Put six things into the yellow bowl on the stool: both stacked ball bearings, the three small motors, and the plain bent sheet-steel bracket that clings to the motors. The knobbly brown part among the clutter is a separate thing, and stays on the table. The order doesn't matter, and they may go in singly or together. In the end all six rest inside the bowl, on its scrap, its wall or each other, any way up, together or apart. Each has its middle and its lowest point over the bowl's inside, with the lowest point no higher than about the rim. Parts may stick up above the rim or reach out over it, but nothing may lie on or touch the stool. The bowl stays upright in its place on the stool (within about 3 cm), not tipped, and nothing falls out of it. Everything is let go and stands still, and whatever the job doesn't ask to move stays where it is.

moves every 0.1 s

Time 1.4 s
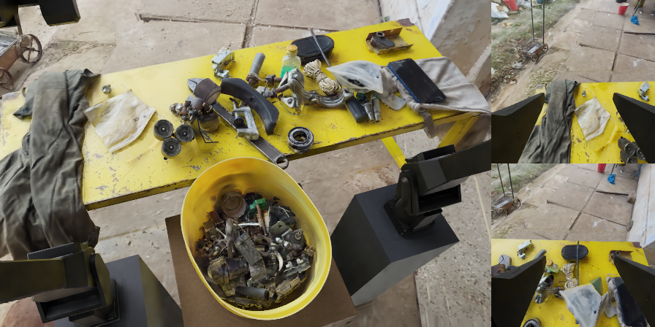C557 R554581405479567571596499529087 L420578368479564574597501526086

L512510495496501502495
L524518490492503503495
L538532484485505505491
L547538480482506506495
L552542478480507507488
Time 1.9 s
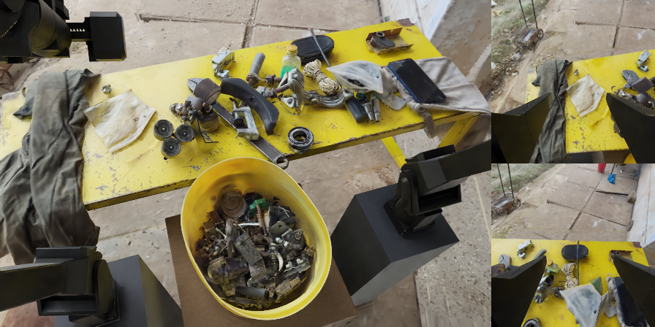C557 R554581405479567571596499529086 L437591361479577561598513516070

L551542477480506507500
L551542478480507507487
L551542478481507507500
L551542479484505506490
L551543480487504505500
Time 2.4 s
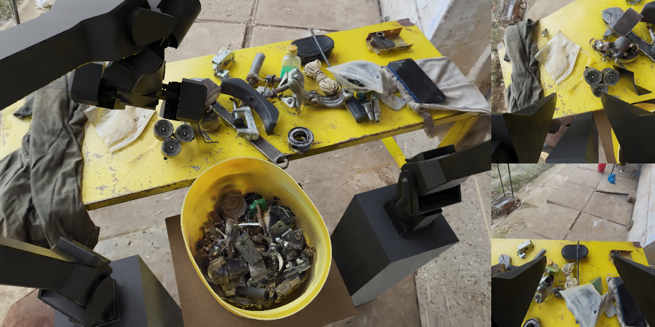C557 R554581405479567571596499529086 L462612350474590536596528500052

L542536485493502502500
L532529490
L516514496
L505504499
hold
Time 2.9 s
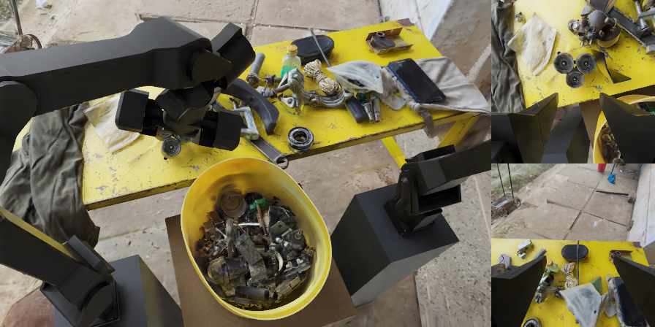C557 R554581405479567571596499529086 L473622346473591532596529498052

hold
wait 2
L496510503
L491521507
L488530510500500501500
L489532512
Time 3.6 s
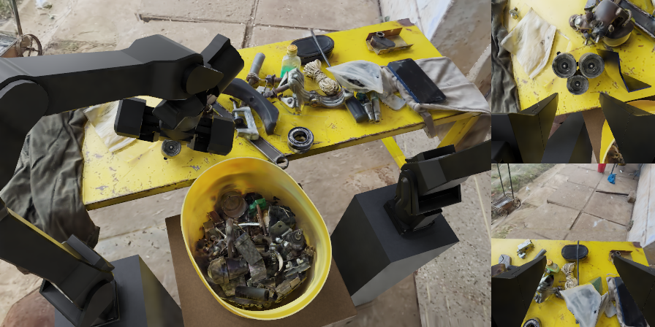C557 R554581405479567571596499529086 L469630349473590533596530498052

L491528509500500501500
L493522508
L495518507
L495518507
L497511503500500501460
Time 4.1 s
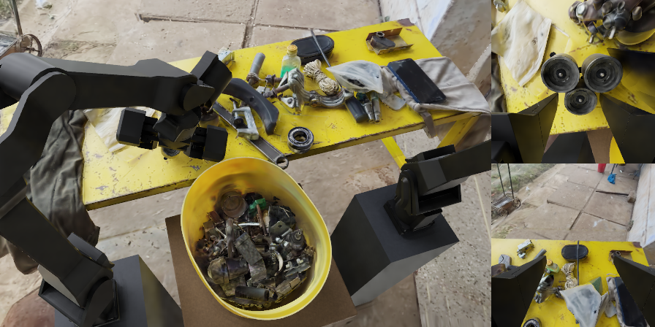C557 R554581405479567571596499529086 L466641353472590533595530498045

L499504501500500500460
L500501500500500500463
L500501500500500500466
L500501500500500500466
L500501499500500500466
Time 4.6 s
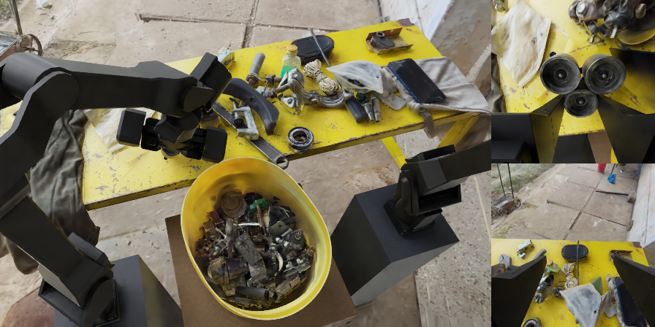C557 R554581405479567571596499529086 L466641353472590533595531498035

R496509492498493497500 L503491495
R491518483495487494500 L506482491
R485530472492478491495 L512468486499500499490
R482536465490473489495 L513459481499500498490
R481540462489470488494 L522460478498503496490
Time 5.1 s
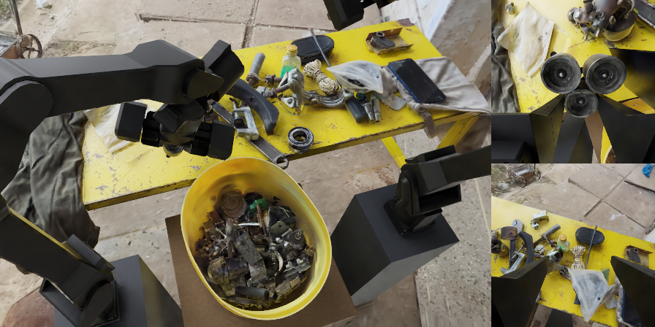C557 R548593393467578553581494558079 L470629346473591531596529496035

R481540462489469487500 L529466474496506495490
R482539462489470487495 L539478472495511493490
R482540462489470487500 L544488472494513492490
R483542464490470487500 L546493472493515491490
R484544466490470487500 L547493473493514491490
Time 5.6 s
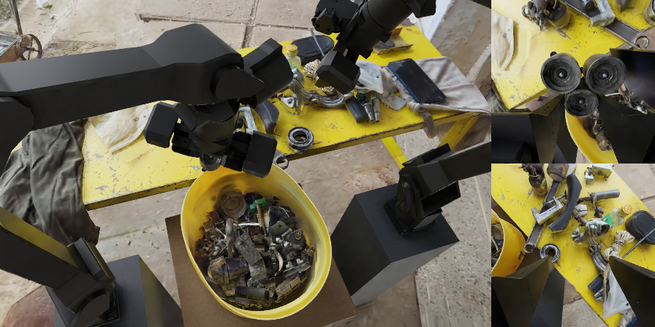C557 R539613374466592519538496592073 L490621332490597524595516475035

R486546469491470486500 L542503476493513492490
R488547472492470486500 L538513478494512493490
R491541477494476488500 L523527487497507496490
R493532482496481491500 L511536494
R496516492498490495500 L504539499
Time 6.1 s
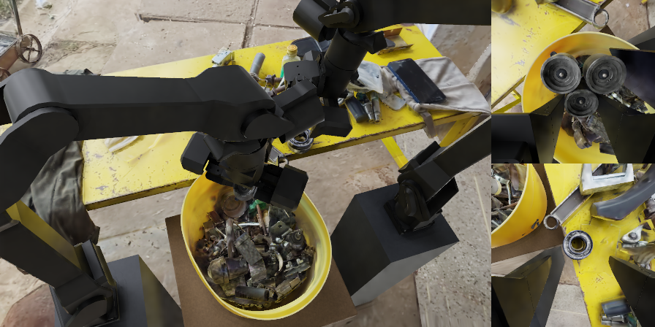C557 R535631362482598496497503600073 L502632324500598518592507462035

R499505498499496498500 L503537499
L503529500
L501522501
L501510501
L501502501
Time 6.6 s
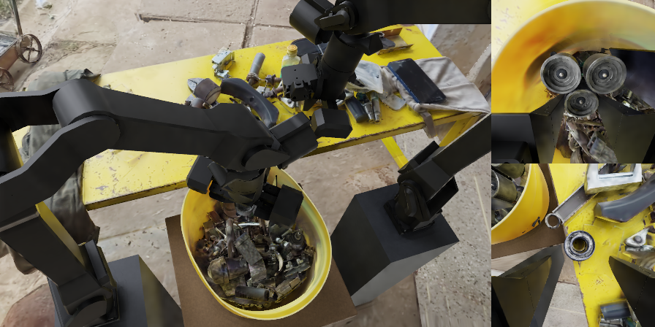C557 R535632362483598496495504600073 L503644324500598518592507462035

L501498501
L501498501
L501498501
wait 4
L501502500
L501504500
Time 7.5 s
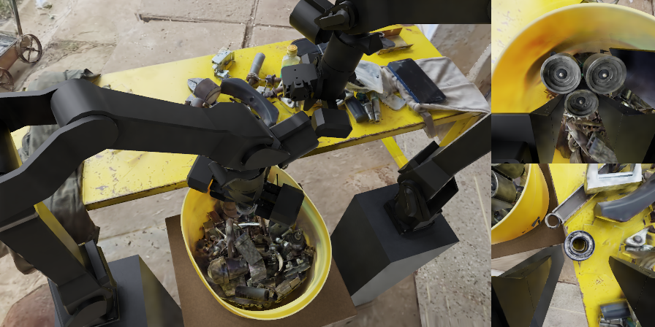C557 R535632362483598496495504600073 L503644324500598518592507462035

L499505499
L499505500
L499504500
L500504500
L499505499
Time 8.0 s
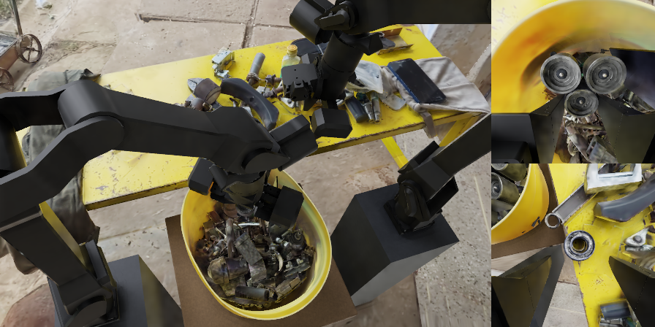C557 R535632362483598496495504600073 L503646324500598518592507462035

L499506499
L499506499
L499505499
L499504500
L500504500
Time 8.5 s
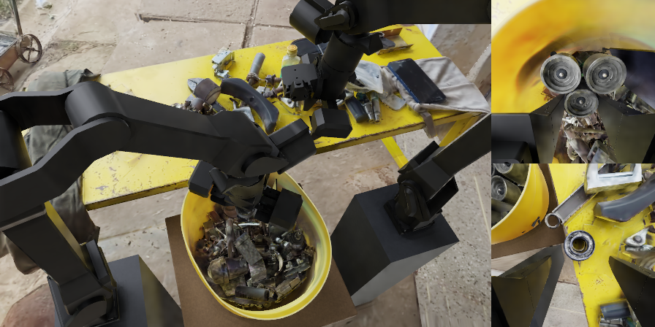C557 R535632362483598496495504600073 L503648324500598518592507462035

L499506500
L499506500
L499504499
L499504499
L498505499
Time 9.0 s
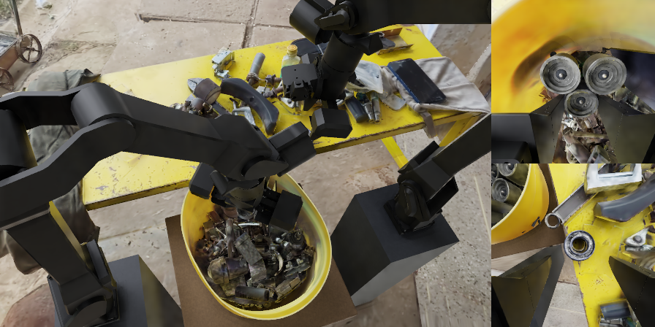C557 R535632362483598496495504600073 L503649324501598519592506462035

L499506499
L500500500500500500490
L500500500
hold
hold
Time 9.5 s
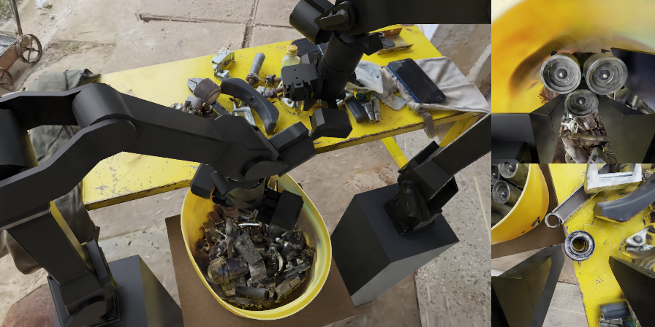C557 R535632362483598496495504600073 L504650324502598519592506462035

L498502499
L499501499
R496511500 L499501500500500500520
R492523501 L499500499500500500520
R492526500 L499487499500500501520
R495523500 L500473500
R495519500 L501455501
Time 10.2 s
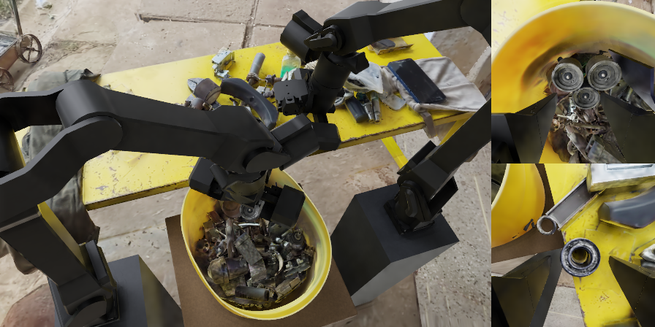C557 R532642362483598496495504600073 L504643324501598519592507462054

R496519500 L500444500
R498511500500501500460 L490442500501496499500
R499504500500500500460 L479447500501492498500
R500500500500500500460 L463464501502482496507
R500500500500500500460 L451476501504474495507
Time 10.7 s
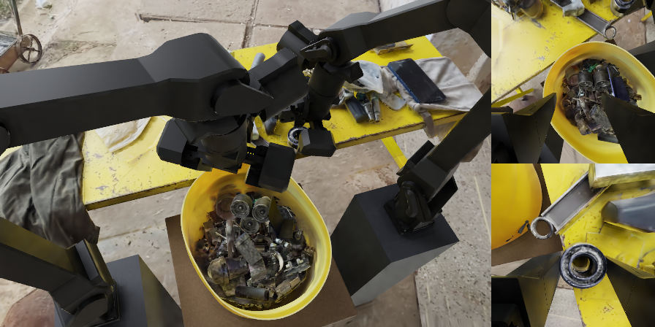C557 R531645362483598496495503600050 L494619325501598522597504478059

R500500501500500500460 L453488500504476496507
R500500500500500500460 L462491500503481496500
L481496500501491498500
L494498500500497499500
hold
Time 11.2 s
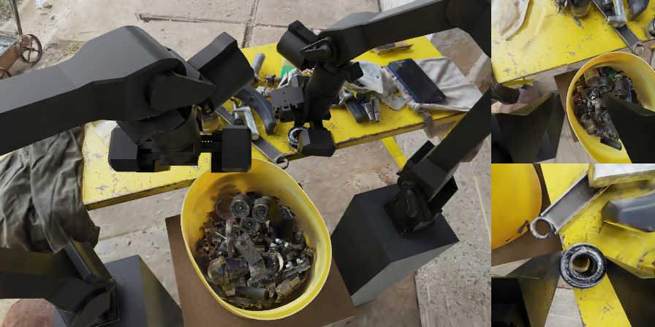C557 R531645362483598496495504600050 L482615325499597525600501501062

hold
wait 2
R502487501 L489498500501493498500
R504473501 L477495501502486497500
R505454500 L462492501503477496508
R506442499 L453489500504472494508
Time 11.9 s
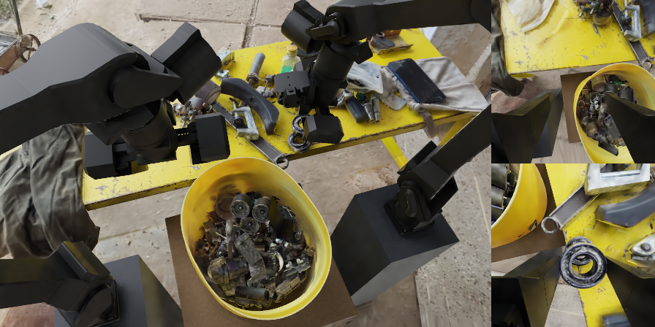C557 R533633362483598495496504600050 L471613326498596528597495523068

R502442484500494501490 L448489500504469493508
R497448469500488501490 L447488501504469493505
R492463453500483500490 L447488501504469493508
R489474445500480500490 L447489500504469493505
R489503449500483500490 L448488500504470493508
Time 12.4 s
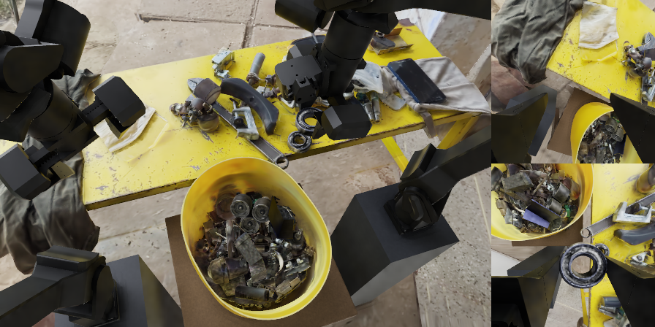C557 R530614343485598491471504596050 L444607326492594532569482570079

R491525458500488501490 L449488500504470493505
R490527453500484500490 L458490500503475495506
R487516443500478501490 L467493501503480496500
R486511438500475501490 L484497501501490498500
R487512439500475500490 L495499500500497499500
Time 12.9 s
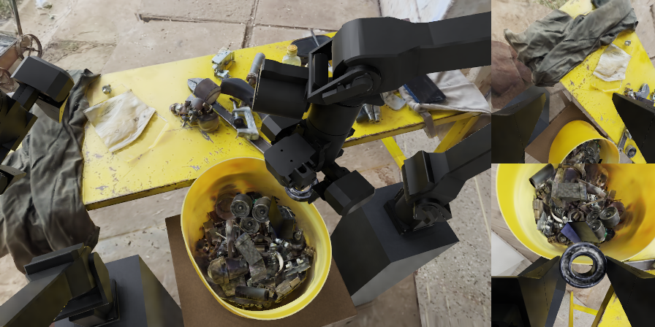C557 R525624317488598487440503580050 L429603327488594533542474587085

R488516440500476500490
R488520442500477501490
R492532461500487500490
R495541478500496500490
R498535492
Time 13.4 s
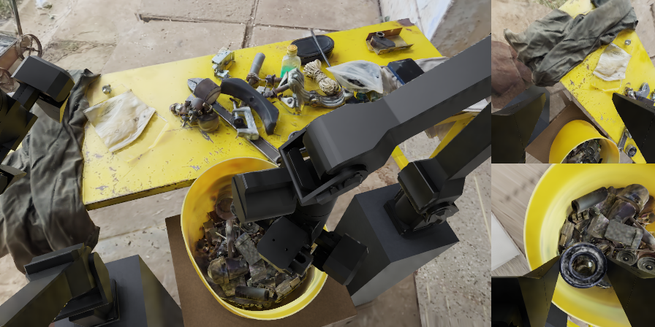C557 R521639298492599485423503563050 L429603326488594533542474587085

R499525496
R499511499
R500504500
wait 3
R500501499
R499503499
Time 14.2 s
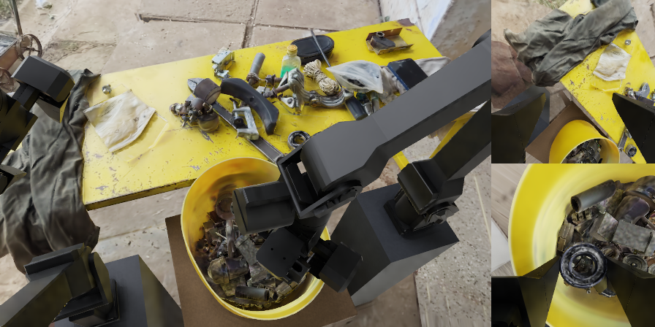C557 R521643297491599485423503564050 L429603326488594533542474587085

R500505500
R501506501
R500500500
R500500500
hold
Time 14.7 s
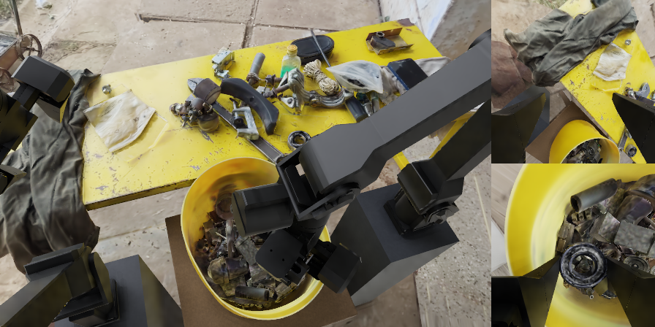C557 R521644297491599485423503564050 L429603326488594533542475587085

hold
hold
hold
R501500500500500500519
R501500500500500500519
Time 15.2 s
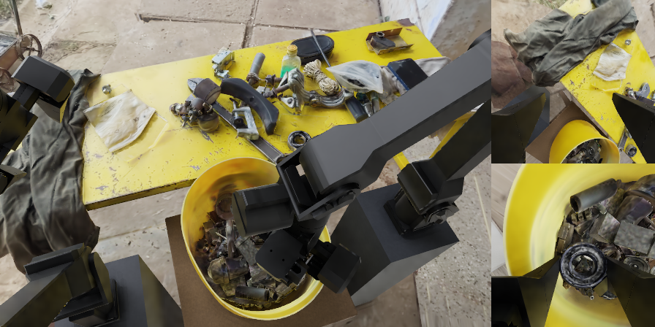C557 R521644297491599485423503564059 L429603326488594533542475587085

R500485500500500500518
R499470500
R499451504
R503441508
R506450529500509501500
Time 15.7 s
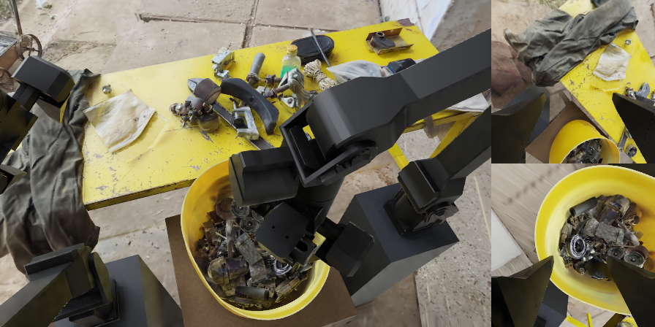C557 R521625300491599485424503565068 L429603326488594533542475587085

R512467549500518500500
R513480561500523500505
R514485563500523500505
R514488563500525500500
R514488564500526501500
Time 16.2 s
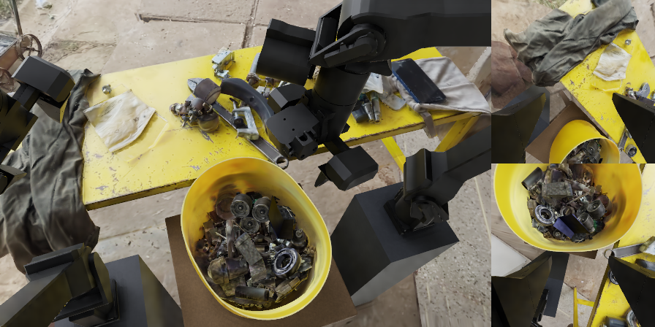C557 R527616329486598489456503590073 L429603326488594533542475587085

R514501563500525501500
R514514562501523500500
R513530555500519499500
R511538551500516500500
R508535539500512500500
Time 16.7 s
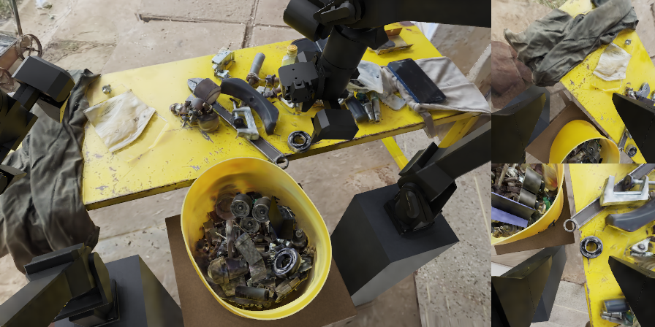C557 R533627357483598495490504599073 L429603326488594533542475587085

R506527530500509501500
R503513515500504501500
R502505505
hold
hold
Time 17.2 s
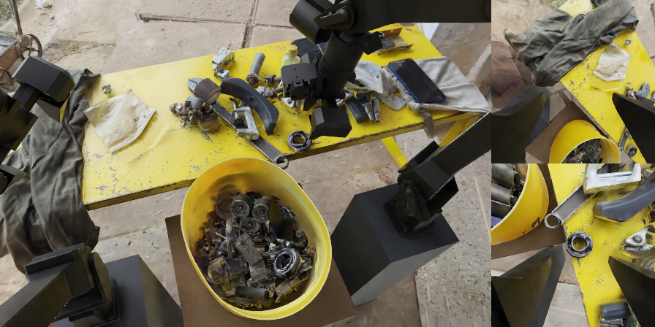C557 R535632362482598495496504600073 L429603326488594533542475587085

hold
hold
R496513501
R493525502
R494529501
R495526500
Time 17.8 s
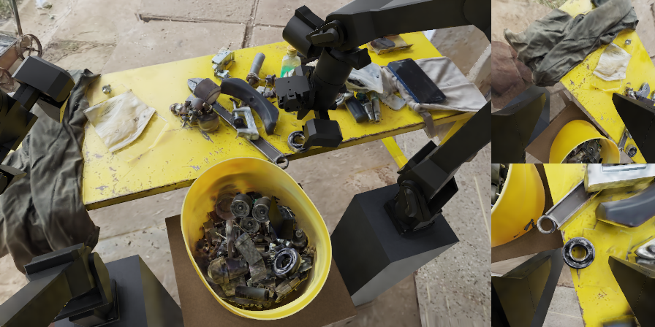C557 R533641362482598495495504600073 L429603326488594533542475587085

R495522500
R496521499
R499512500500501499460
R500505500500500499460
R500501500500500500460
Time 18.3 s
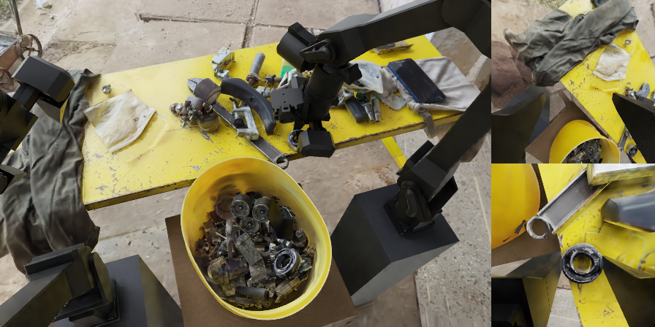C557 R531647362483598495495504600047 L429603326488594533542475587085

R500501500500500500460
R501501499500500500460
R501501499500500500460
hold
R502486500
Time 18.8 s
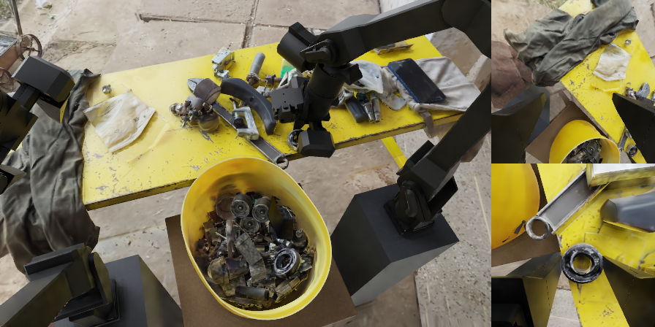C557 R531646362482598496495503600047 L429603326488594533542475587085

R504472500
R505452500
R507441498
R500441483501497500490
R495448466500495500490
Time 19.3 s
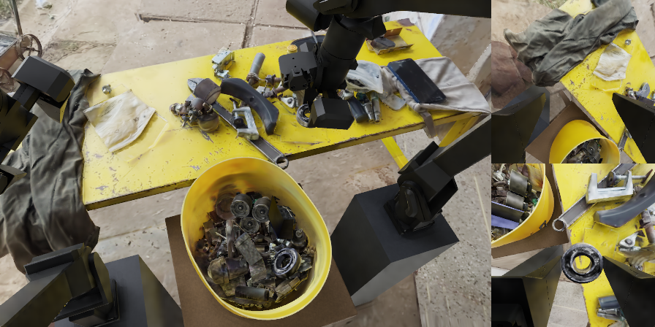C557 R533622358483598495493504600047 L429603326488594533542475587085

R488464452500493500490
R486475446500493500490
R485502447500495500490
R486521451
R486523448500495500490
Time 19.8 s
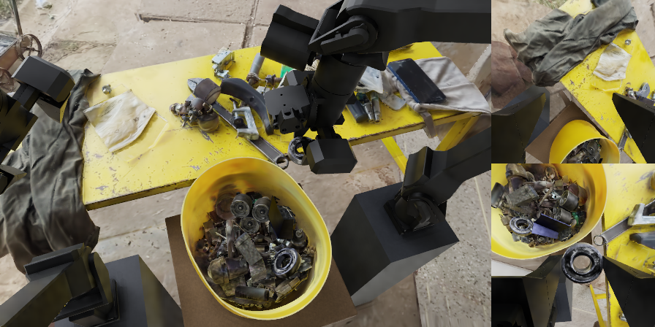C557 R526620333485599495484503599047 L429603326488594533542475587085

R483512441501491501490
R482507437500489501490
R482507437500489501490
R482511439500490500490
R482515440501489500490
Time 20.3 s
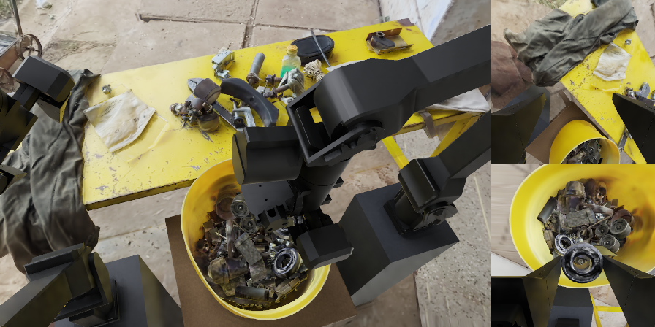C557 R518625303486599494466501594047 L429603326488594533542475587085

R488528458500493501490
R492540476
R497537491
R499526496
R499512499
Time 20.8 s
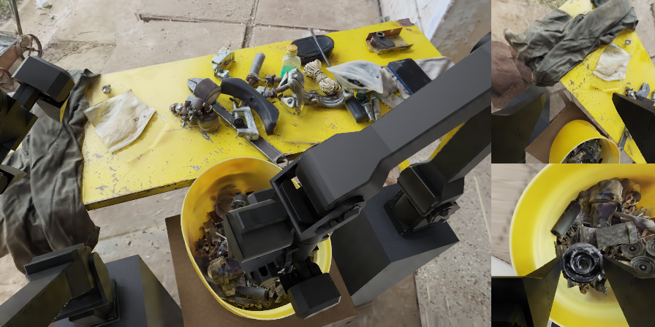C557 R516640294485599493462501593047 L429603326488594533542475587085

R499504500
hold
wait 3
R499501500
R499503500
R499504500
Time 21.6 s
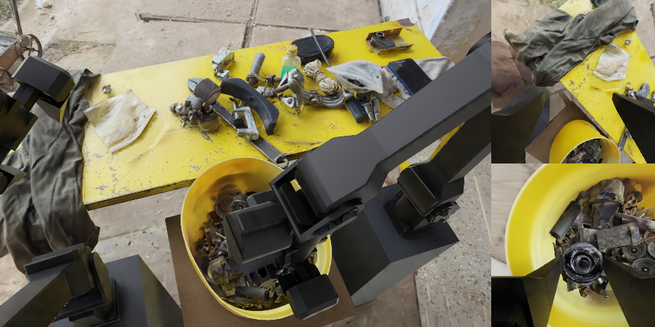C557 R516642294485599493462500593047 L429603326488594533542475587085

R501505500
R501504500
R500504500
R500505500
R501507500
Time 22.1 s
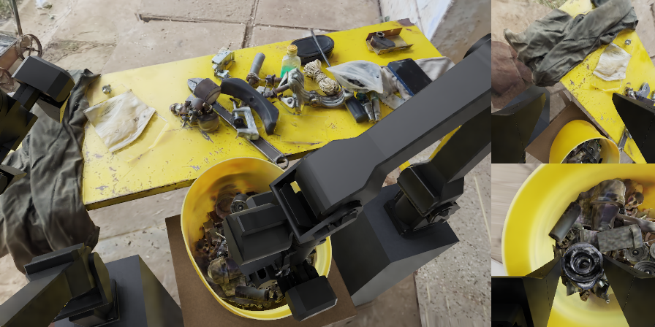C557 R515642293483598493462500593047 L429603326488594533542475587085

R500500500500500500490
R500500500
R501501501
R501500501
hold
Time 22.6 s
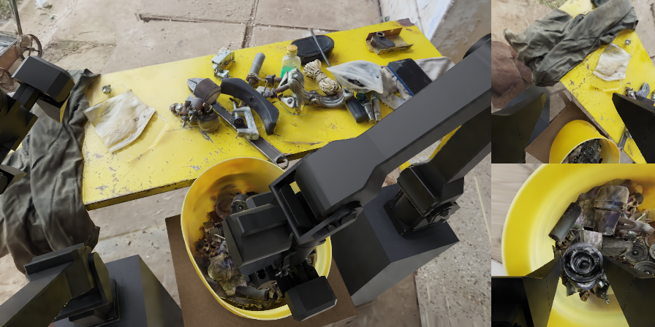C557 R515642293484598493462500592047 L429603326488594533542475587085

hold
hold
hold
R500500500500500500520
R500499500500500500520
R500485500500500500519
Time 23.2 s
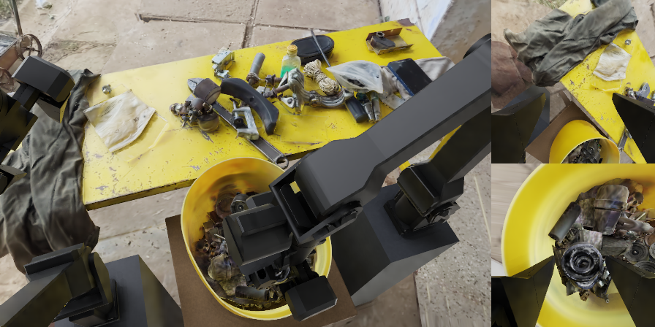C557 R515642293484598493462500592066 L429603326488594533542475587085

R500470500
R502451504500501501500
R507441509
R516447527499511502509
R526459542499520504509
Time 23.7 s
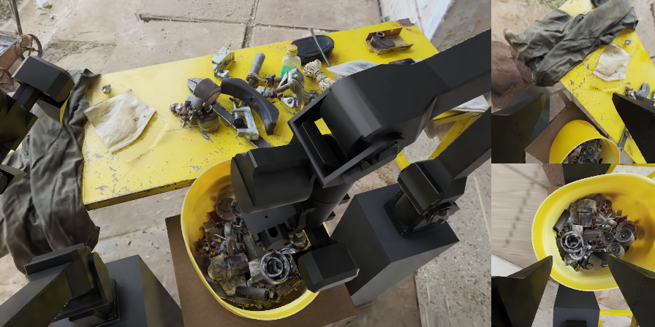C557 R519618300481598494471500596073 L429603326488594533542475587085

R531469551499524505512
R533473552499523505507
R527479543499518503508
R521484533499514502500
R511491517500507502500
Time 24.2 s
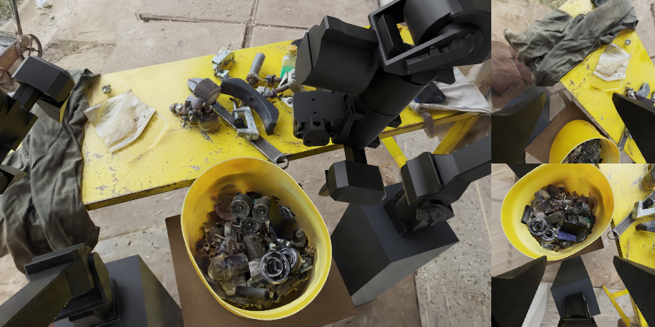C557 R531607321474597500504500600085 L429603326488594533542475587085

R504497505
hold
hold
hold
hold
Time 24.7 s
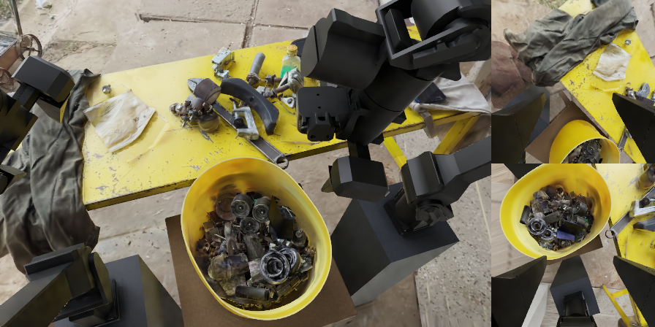C557 R531606321473596501504500600085 L429603326488594533542475587085

hold
hold
hold
hold
hold
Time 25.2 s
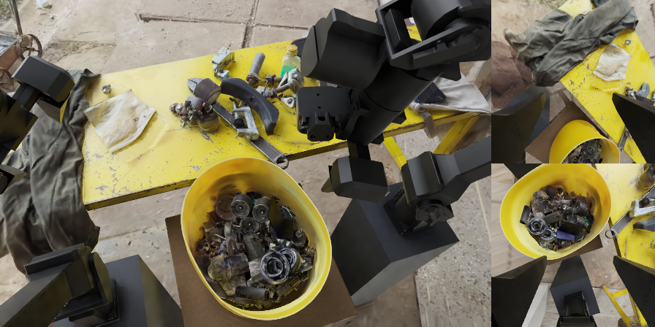C557 R531606321473596501504500600085 L429603326488594533542475587085

hold
hold
hold
hold
hold
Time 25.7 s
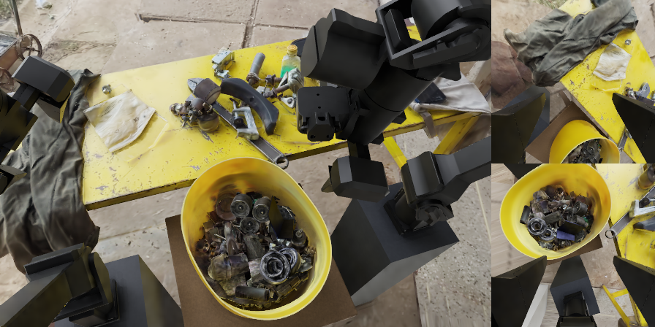C557 R531606321473596501504500600085 L429603326488594533542475587085

done
